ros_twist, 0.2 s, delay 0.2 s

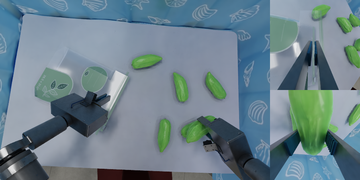R 321 -248 134, 36 6 -93, 82 45 34, 49. L 439 98 104, 37 -51 -78, -47 -83 32, 5. Camera 402 12 637, 12 -4 -99, -5 -100 4

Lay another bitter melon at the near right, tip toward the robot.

right_twist: {linear: {x: -0.022, y: -0.023, z: 0.010}, angular: {x: -0.01, y: 0.02, z: 0.08}}
right_gripper: {position: 0.009}
left_twist: {linear: {x: 0.000, y: 0.000, z: 0.000}, angular: {x: 0.00, y: 0.00, z: 0.00}}
left_gripper: {position: 0.000}
